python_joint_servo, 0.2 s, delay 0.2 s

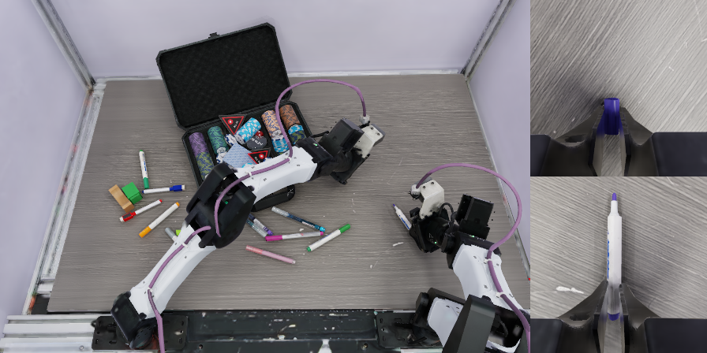R joints -22 57 16 -14 -30 -38, 222 -322 28, 65 27 -71, 42 -90 4, 12. L joints -51 147 123 -22 2 2, 395 -183 18, 40 -54 -74, -80 -60 0, 11. Camera -159 8 951, 50 2 -86, -1 -100 -3
right.servo_j([-0.390, 0.994, 0.286, -0.245, -0.518, -0.665])
right.gripper.move(0.012)
left.servo_j([-0.888, 2.566, 2.139, -0.391, 0.027, 0.039])
left.gripper.move(0.011)

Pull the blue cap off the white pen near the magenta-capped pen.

right.servo_j([-0.396, 1.011, 0.263, -0.234, -0.545, -0.667])
right.gripper.move(0.000)
left.servo_j([-0.904, 2.568, 2.124, -0.331, -0.002, 0.007])
left.gripper.move(0.000)
